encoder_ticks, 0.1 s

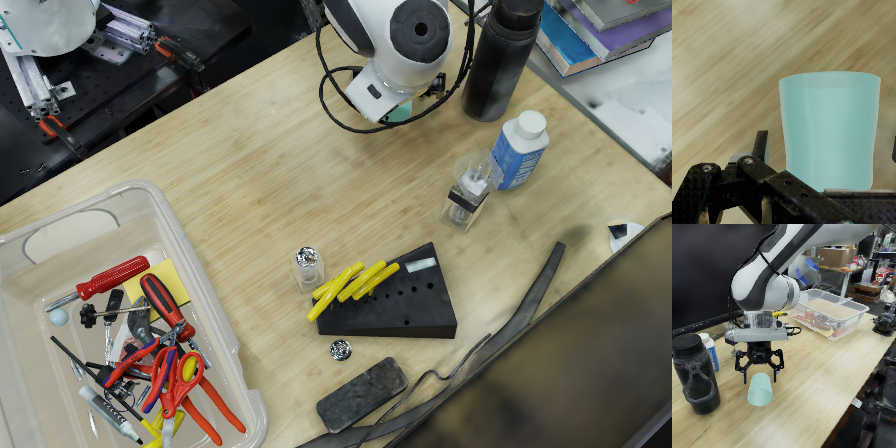R joints 33 41 -12 -101 43 124 41, 526 307 48, -31 35 -88, 77 64 -2, 87. Camera 890 -225 823, -31 33 -89, 73 69 1
2423,2519,1907,898,2536,3462,2514,87

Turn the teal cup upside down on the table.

2305,2624,1972,1028,2605,3302,2436,88
